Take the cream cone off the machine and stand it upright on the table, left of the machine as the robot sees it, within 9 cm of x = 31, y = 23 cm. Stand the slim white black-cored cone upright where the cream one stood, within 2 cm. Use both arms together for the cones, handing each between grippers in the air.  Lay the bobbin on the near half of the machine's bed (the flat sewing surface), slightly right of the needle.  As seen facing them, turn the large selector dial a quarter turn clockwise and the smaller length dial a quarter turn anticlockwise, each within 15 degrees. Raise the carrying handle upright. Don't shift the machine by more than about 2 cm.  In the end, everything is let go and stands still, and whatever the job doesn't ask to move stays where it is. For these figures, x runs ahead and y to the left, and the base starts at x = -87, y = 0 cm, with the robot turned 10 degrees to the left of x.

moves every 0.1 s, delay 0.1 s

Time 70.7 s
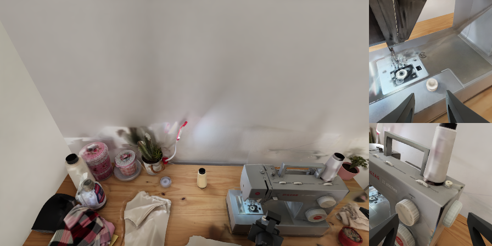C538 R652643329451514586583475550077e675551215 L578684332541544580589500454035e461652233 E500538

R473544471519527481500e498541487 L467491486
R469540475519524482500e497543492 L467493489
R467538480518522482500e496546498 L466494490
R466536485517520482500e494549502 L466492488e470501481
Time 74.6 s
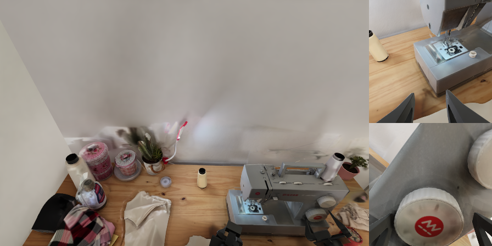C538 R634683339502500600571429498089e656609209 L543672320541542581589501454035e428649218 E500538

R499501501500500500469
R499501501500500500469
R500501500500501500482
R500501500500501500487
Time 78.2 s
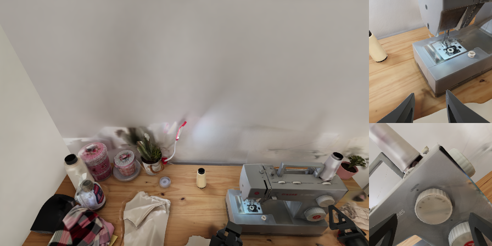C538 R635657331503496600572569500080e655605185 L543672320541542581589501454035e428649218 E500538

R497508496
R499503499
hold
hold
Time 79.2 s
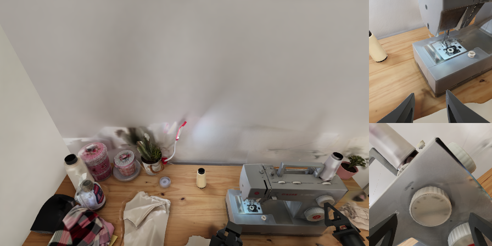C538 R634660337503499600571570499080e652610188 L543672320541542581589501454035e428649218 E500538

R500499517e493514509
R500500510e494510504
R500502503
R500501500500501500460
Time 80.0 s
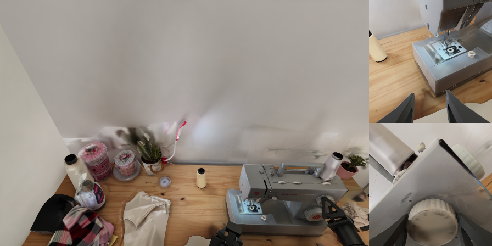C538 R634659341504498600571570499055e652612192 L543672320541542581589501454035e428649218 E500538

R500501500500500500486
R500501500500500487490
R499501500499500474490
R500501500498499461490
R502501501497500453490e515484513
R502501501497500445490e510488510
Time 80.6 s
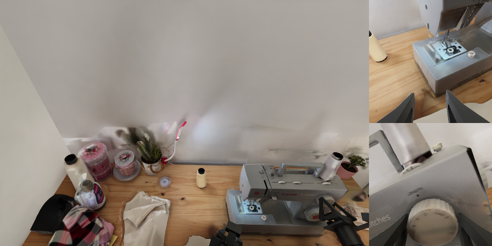C538 R633659341502498600595531499055e656607195 L543672320541542581589501454035e428649218 E500538

R501502501497501444490
R501503499498501452490e506493507
R502503499498501449490
R502502500498502462490
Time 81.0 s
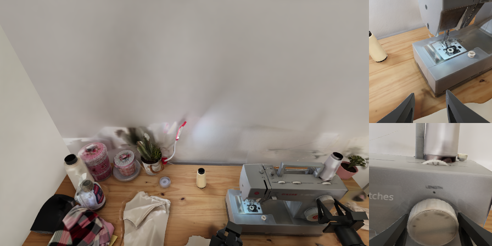C538 R632659341500498600595470499055e659603198 L543672320541542581589501454035e428649218 E500538

R503503500498502458490
R504503500498502463490
R504503500499502471490
R505502500499502486490e498503498
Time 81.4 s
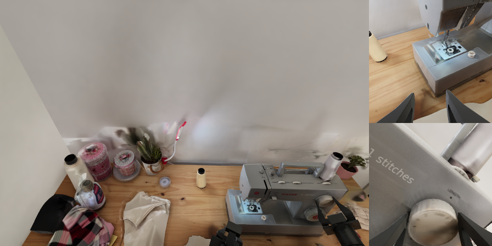C538 R632659341500500600571430500055e660601200 L543672320541542581589501454035e428649218 E500538

R505502500499502497490e497505496
R504504498499502500526
R505504499500502500526
R504502500500502500520
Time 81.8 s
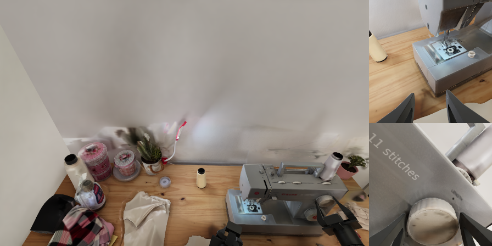C538 R633660341502500600570429499077e660602200 L543672320541542581589501454035e428649218 E500538

R502501500
hold
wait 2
R499501485
R499501470
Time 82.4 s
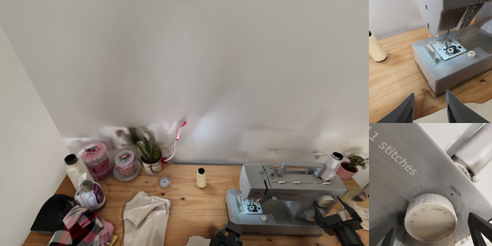C538 R634660340504499600570429497079e661600198 L542672320541542581589501454035e428649218 E500538

R497504468
R498503467498497504500e505484480
R498499465499497509500e504484476
R497498468500497510500e502486477
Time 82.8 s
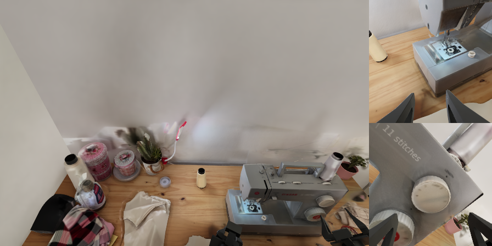C538 R635658330503499600573431497079e663595193 L543672320541542581589501454035e428649218 E500538

R496503463499496513500e504482478
R496506462498496514500
R496503467498496513500e505481484
R497500477499496509500e503486487
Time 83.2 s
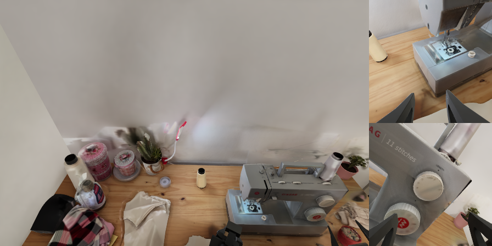C538 R634659317500500600583444500079e664589187 L543672320541542581589501454035e428649218 E500538

R497501482499497507500
R497502485499497506500
R497502489499497505500
R497501491499498503500e497500490
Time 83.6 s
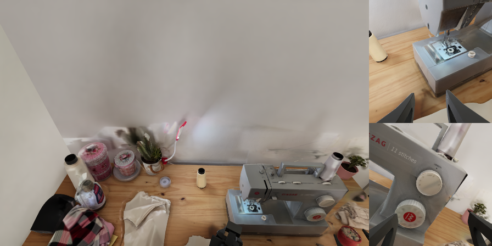C538 R633659311497501600588452503079e664585183 L543672320541542581589501454035e428649218 E500538

R497499493500498503500e496503487
R498500491500499504500
R497504489499499504500
R498502493499499503500
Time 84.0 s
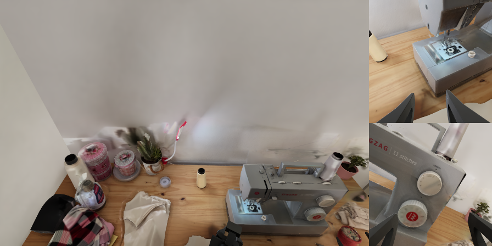C538 R633659308496501600590456504079e664585180 L543672320541542581589501454035e428649218 E500538

R498500498
R498499500e497505494
R498499501e497505494
hold
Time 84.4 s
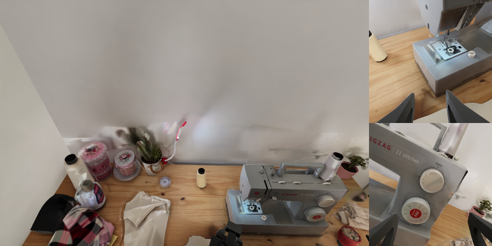C538 R633657309496500600590457504079e664584179 L543672320541542581589501454035e428649218 E500538

R498502499
hold
hold
hold
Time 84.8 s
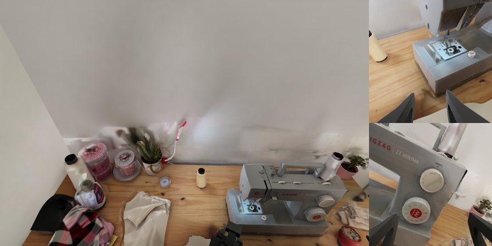C538 R633658308495500600590457504079e663585179 L543672320541542581589501454035e428649218 E500538

hold
hold
hold
hold
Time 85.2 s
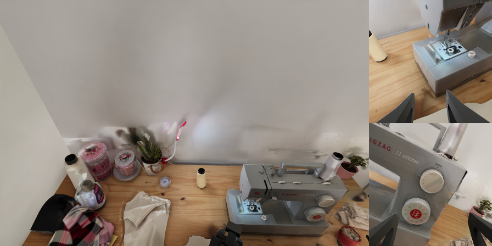C538 R633658308495500600590457505079e663585179 L543672320541542581589501454035e428649218 E500538

hold
hold
hold
hold
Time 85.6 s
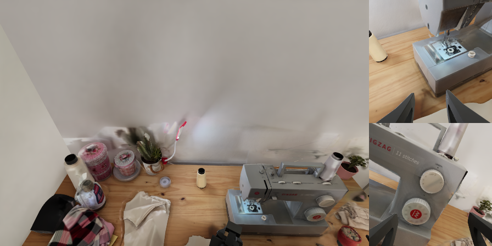C538 R633658308495500600590457505079e663585179 L543672320541542581589501454035e428649218 E500538

hold
hold
hold
hold
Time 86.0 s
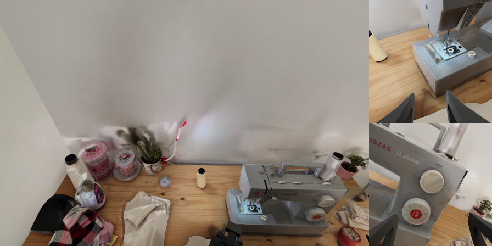C538 R633658308495500600590457505079e663585179 L543672320541542581589501454035e428649218 E500538

done
